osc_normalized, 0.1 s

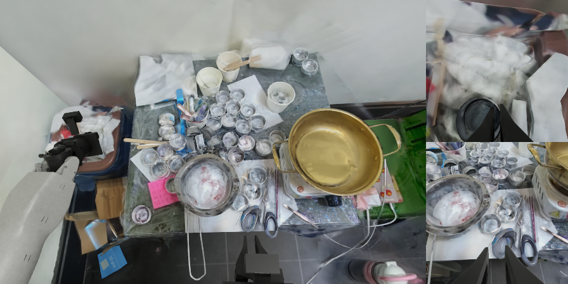R 365 -222 117, 84 1 -54, 1 -100 0, 16. L 668 259 -129, 63 12 -76, 19 -98 0, 5. Camera 366 -172 600, 37 5 -93, 3 -100 -4

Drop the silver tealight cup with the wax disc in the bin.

[0.000, 0.000, 0.000, 0.000, 0.000, 0.000, 0.63, -0.002, -0.007, 0.000, 0.000, 0.000, 0.000, 0.99]
